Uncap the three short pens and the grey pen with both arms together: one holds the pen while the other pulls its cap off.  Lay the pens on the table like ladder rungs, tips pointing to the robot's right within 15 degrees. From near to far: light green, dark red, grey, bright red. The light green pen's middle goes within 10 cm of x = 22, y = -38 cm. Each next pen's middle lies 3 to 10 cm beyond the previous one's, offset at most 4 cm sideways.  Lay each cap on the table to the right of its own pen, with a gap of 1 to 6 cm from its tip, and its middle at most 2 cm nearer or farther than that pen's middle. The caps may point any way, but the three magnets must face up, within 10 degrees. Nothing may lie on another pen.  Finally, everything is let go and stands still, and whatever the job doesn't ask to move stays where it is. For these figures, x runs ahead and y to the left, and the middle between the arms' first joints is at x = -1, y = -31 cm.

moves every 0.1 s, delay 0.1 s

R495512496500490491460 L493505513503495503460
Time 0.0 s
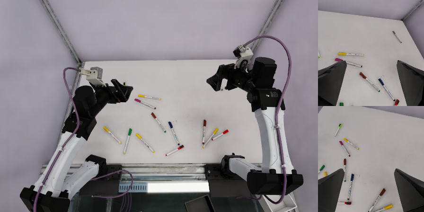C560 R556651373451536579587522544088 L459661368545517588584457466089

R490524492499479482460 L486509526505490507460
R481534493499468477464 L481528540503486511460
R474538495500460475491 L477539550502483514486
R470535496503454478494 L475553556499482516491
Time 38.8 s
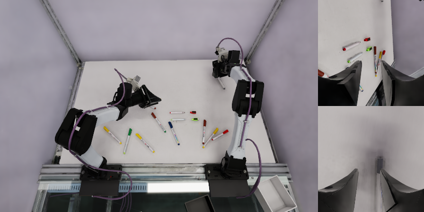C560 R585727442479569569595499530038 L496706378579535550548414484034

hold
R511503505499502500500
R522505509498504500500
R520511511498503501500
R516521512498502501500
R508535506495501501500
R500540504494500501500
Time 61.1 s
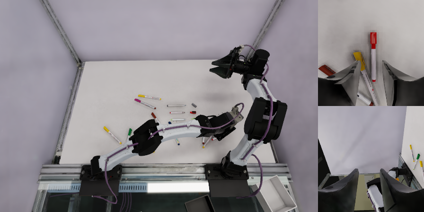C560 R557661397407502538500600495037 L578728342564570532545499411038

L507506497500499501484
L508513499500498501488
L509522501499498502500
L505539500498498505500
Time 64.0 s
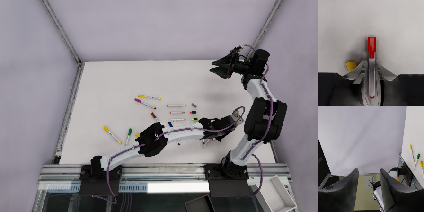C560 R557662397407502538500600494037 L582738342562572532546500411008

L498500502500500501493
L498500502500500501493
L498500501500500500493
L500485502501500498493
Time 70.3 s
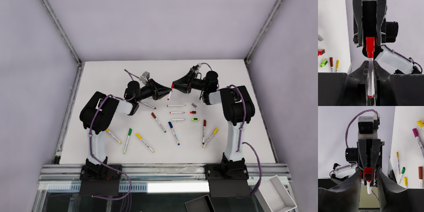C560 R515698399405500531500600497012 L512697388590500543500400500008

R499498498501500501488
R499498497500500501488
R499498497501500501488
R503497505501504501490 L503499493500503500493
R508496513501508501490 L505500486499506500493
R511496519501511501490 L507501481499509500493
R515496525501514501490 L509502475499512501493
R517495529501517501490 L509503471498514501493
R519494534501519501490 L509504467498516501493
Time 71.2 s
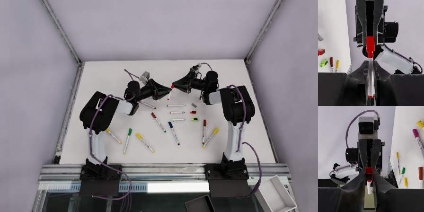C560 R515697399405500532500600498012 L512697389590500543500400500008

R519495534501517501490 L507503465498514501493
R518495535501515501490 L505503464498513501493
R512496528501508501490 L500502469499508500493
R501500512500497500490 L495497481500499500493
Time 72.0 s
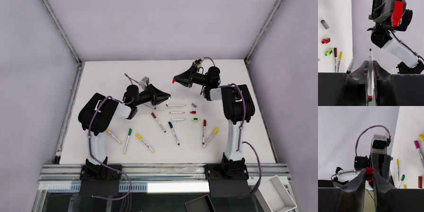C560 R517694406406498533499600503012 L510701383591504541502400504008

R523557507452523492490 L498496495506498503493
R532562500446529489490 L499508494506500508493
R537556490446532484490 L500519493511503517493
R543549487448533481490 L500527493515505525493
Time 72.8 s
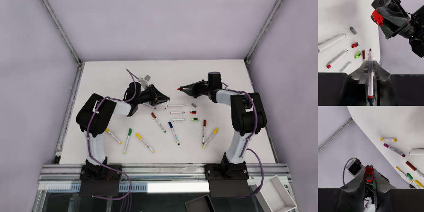C560 R532717400437560549507567426012 L510711386589525539535409477008

R549541470451525466490 L512517501536527538493
R549534469452522464490 L512522499535530538493
R546532473455519463490 L512530498532533537493
R542539473455516462490 L511541497529536537493
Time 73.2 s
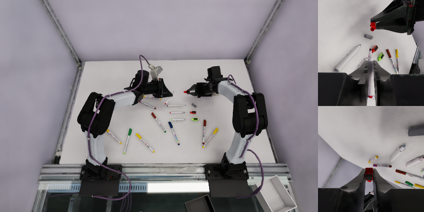C560 R543719400467588535504538408012 L515711391587539530549441436008

R532549483460511468490 L509547495527538536493
R525551493467508473490 L508545493526541534493
R521547491475506481490 L513538497524540528493
R519542485480505486490 L519531502522538522493
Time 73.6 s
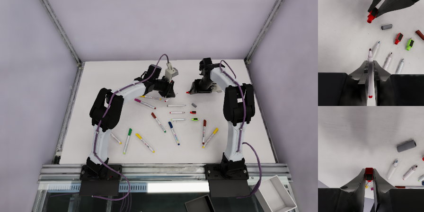C560 R547730404491599513504514401012 L520721395580559515535476409008

R517534479484504490490 L522532506520535518493
R515528481486504493490 L522535506517532515493
R512524485489504494490 L514536498510524512493
R511522487490504495490 L506535491503516510493
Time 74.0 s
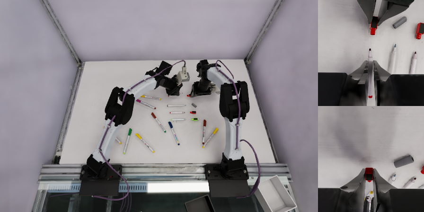C560 R548736402496600506504506400012 L528730402574567506508500400008

R511519487491504495490 L500528485498509507493
R511516488491503495490 L501519488497505505493
R510515488491503495490 L504511490498504502493
R510515488492503495490 L505508491498503502493
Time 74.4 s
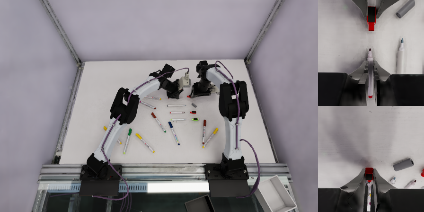C560 R549737402496600506504506400012 L527737401571571501501500400008

R510514487491503496490 L504506490497502501493
R510514486491503496490 L504505490497502501493
R509513487492503496490 L504505489497502501493
R508509490494503497490 L504505489497502501493
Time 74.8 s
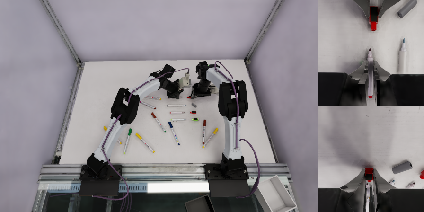C560 R549739400498600501503501400012 L527738401571571501501501400008

R506505493496502498490 L504505489497502501493
R505504494497501498490 L504505489497502501493
R503504495 L504505489497502501493
R502504496 L503505490497501501493
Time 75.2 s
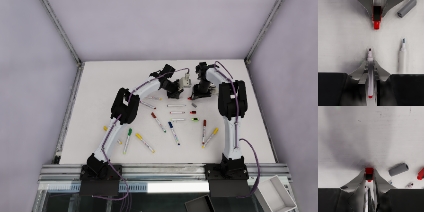C560 R550739400499600500502500400012 L527738401571571501500501400008

R502504496 L502505491497501501493
R502504496 L500504493497500501493
R502504496 L498504496497500501493
R502504497 L498504497497500501493
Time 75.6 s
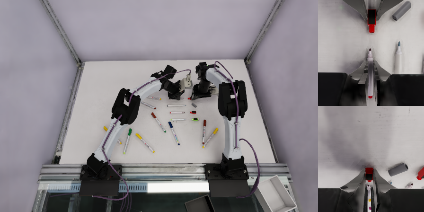C560 R550739399499600500501500400012 L529738400570571500499500400008

R502504497 L498503497
R502504497 L498503497
R501504497 L498503497
R502503497 L498503497
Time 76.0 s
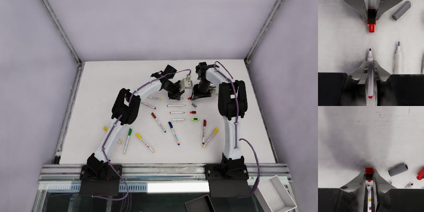C560 R550739399499600500501500400012 L529738399570571499499500400008

R501503497 L498503498
R501503497 L498503499
R501503497 L499502499
R501503497 L498502499
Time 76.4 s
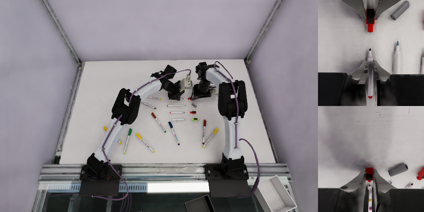C560 R550739399499600500501500400012 L529738399570571498499499400008

R501503497 L499503500
R501503497 L498503500
R501503497 L498503500
R501503497 L499503500
R501503497 L498502500
R501503497 L499502500
R501503498499500499518 L499502500500499500526
R501503497499500499518 L499502500500499500526
R501503497499500499516 L499502500500499501523
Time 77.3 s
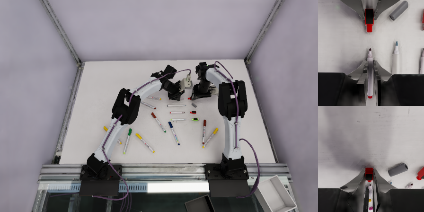C560 R551739398500600498502498400027 L529738398571570496498497400030

R500500500500500500500 L500500500500500500500
R500500500
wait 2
R499494500 L500487501502500499500
R499489501503500500500 L501475501504500497500
R499483501504500501500 L501460501506500496500
R499478501505500501500 L501445501508500494500
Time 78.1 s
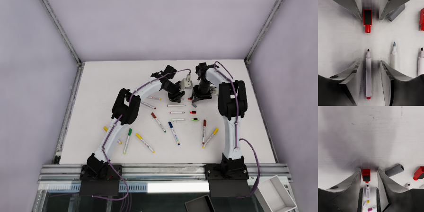C560 R551739398500600497502497400029 L529738398571570496498497400032

R499472502506500501500 L491429504509497494500
R498467503508500502500 L483414508511493492500
R497461503509500503500 L463413509510489493500
R496456504510500504500 L444419510509485494500
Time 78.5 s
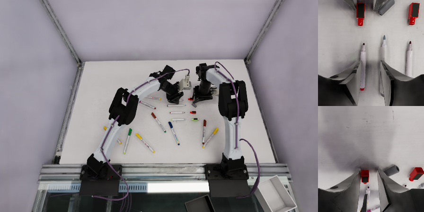C560 R552739395503600496502495400029 L524732393570572496501493400032

R494446509513500505500 L428433511507482495500
R493436517517501507500 L421448511506481497500
R498431518519502507500 L422456509506482497500
R503431517520503508500 L425459508507483498500
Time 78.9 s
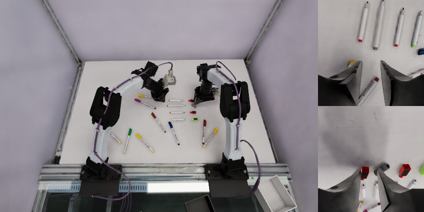C560 R554734393505600496502496400029 L498724390567574504519487403032

R509438512519505507500 L428458508508484497500
R513445507518505507500 L430458509509485498500
R512452505517505507500 L438459511510488498500
R510455507517505507500 L446462512510490498500
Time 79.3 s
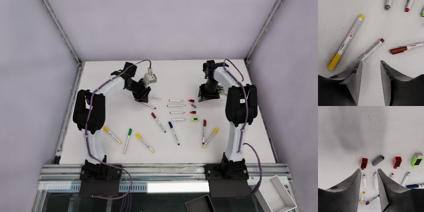C560 R560726389504600500496500400029 L475721390565575513537484409032

R503458514517503507500 L468466511511495498500
R497461520517501507500 L485469508511499498500
R492464524517500506500 L498470507511502498500
R490466524516500506500 L503469507512502497500
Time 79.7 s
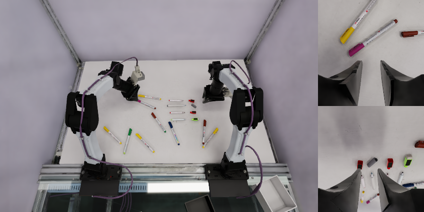C560 R563724387504600500493500400029 L465720391563576517544483412032

R490466524516500506500 L503469508512502497500
R490465523516500506500 L503469509512502497500
R490466523516499506500 L504469510512502497500
R491469520514499506500 L504475510510502497500
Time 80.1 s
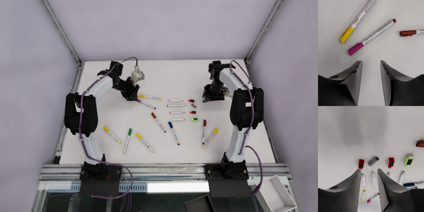C560 R562721388503600504493505400029 L465717391563575519543487411032

R492478516510499505500 L503484508507501498500
R495491509505500503500 L503493506504501499500
R498502502 L502498505
R500506498 L501499503
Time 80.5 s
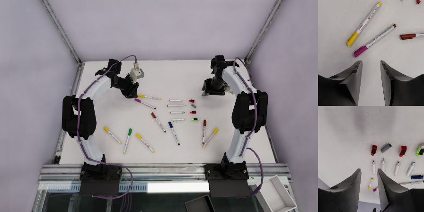C560 R560714393499599515493515401029 L466713392565573523542492410032

R500506497 L501499502
R501506497 L501499502
R501506496
R501506497
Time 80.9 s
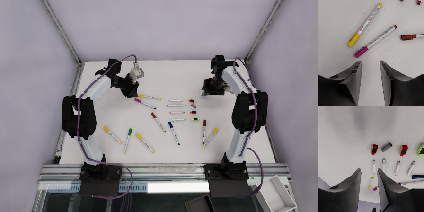C560 R560714393498599516493515401029 L466712393565572524542493409032

R501506497 L500503499
R501506497 L500503499
R501506497 L500503498
R501506497 L500503498
R501505497 L500503498
